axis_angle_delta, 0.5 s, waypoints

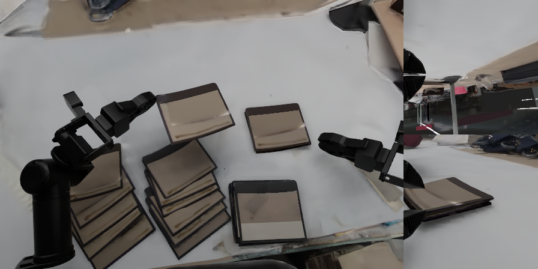R 406 -403 66, 65 62 -44, -24 -39 -89, 29. L 561 92 166, 62 -76 -20, -1 -26 97, 2. Camera 149 4 720, 45 -6 -89, -14 -99 0

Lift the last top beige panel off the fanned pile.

right position: 0.0 0.0 0.0; rotation: -0.31 0.87 0.39 0.1; gripper: 3.0
left position: -0.2 -2.3 0.0; rotation: -0.52 0.66 -0.54 2.0; gripper: 0.0
